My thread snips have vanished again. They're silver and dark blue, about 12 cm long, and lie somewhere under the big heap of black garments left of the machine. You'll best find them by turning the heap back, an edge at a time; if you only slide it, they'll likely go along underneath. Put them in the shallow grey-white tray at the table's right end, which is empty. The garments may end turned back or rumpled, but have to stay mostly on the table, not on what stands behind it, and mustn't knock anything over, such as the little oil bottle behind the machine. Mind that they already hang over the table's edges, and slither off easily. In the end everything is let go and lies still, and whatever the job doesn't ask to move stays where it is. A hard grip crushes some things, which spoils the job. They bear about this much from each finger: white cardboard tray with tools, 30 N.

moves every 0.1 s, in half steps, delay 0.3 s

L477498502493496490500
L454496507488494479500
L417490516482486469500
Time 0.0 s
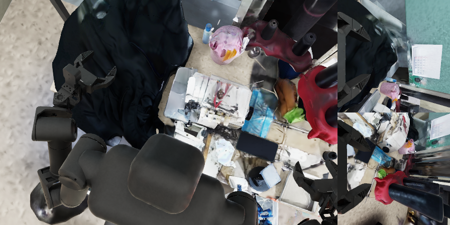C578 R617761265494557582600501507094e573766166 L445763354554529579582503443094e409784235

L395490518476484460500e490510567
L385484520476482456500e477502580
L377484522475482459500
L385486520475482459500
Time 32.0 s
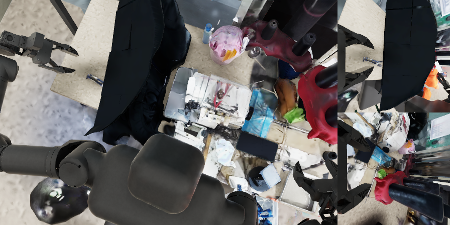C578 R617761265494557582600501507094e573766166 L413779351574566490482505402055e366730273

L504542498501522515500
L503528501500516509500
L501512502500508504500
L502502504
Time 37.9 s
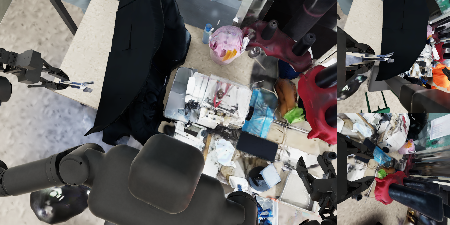C578 R617761265494557582600501507057e573764164 L414752323562578491487499401019e365731248

R424500504488464495500 L607486441501516502490
R405500506485454492500e524450473 L616492450502518504490
R396500506484450490500e534446479 L619500451502520504490e490472565
R397502504485450492500 L617504452504520503490e492468584
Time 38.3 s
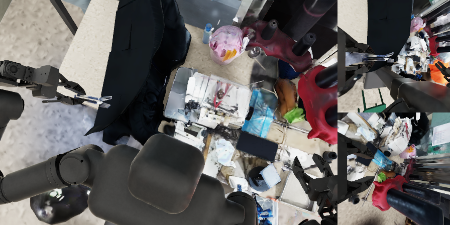C578 R610761265486560579598500518057e574761163 L432743309562578489482500402019e365727243

R398502505485450492500 L614520455501516502490
R397504508485450492500 L613530458501512502490
R398504510485450492500 L610544460502508504490
R398504510485450492500 L604554463502504504490
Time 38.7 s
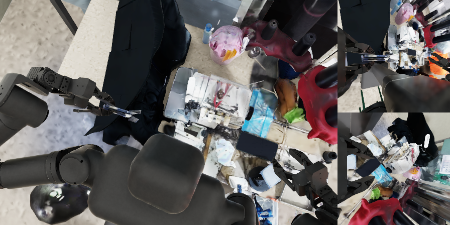C578 R590761266465569564586498550057e582752161 L457743299560578482471500404019e364722257

R392504515489460492500 L600564462
R387504520494470492500e586458580 L598570463
R386506522497472490500e591440600 L589568463497504504490
R393506523497474490500 L582562467
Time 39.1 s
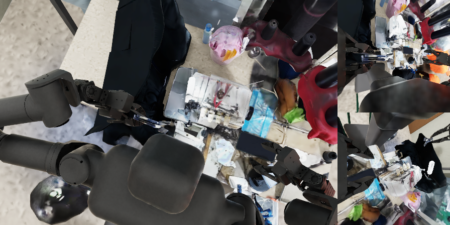C578 R570762269450576541565501576057e597743169 L480752293560578481468502405019e369715282

R394506525497474490500 L574558475
R397506526496474491500 L569556477
R414510520495478494500 L553546481
R434512515495484494500 L543538483
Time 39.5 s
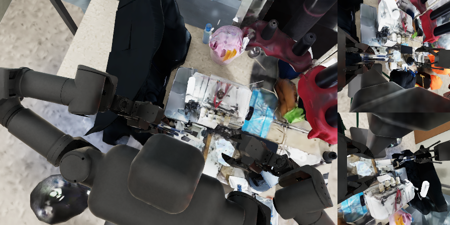C578 R546763273447580530549500587057e614728189 L499765287559579481467502406019e384711307

R453510508496490495500 L529526490
R468506507496492497500 L521518492
R484502503 L510508497
R496502502 L504504498
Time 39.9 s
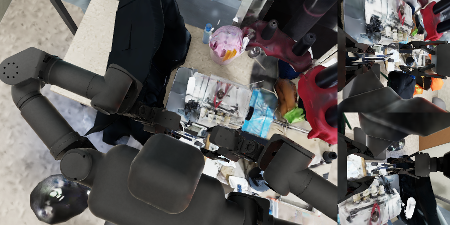C578 R529764278447582521536499593057e619697210 L509773284558579480467500406019e397713319

hold
hold
hold
hold
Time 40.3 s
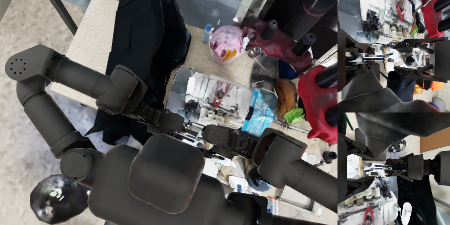C578 R526764278448583519534500594057e617691216 L511775283558579479467500406019e401714321

R494510501500500500489
R487522504500500500489
R478538504500500500492
R473548504
R475546499
R479538499
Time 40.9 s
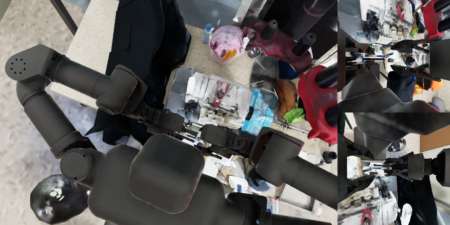C578 R524767280448583520534499594048e617690219 L511775284558579479467500406019e401714321

R487526500
R491518500
R496510500
R500504500
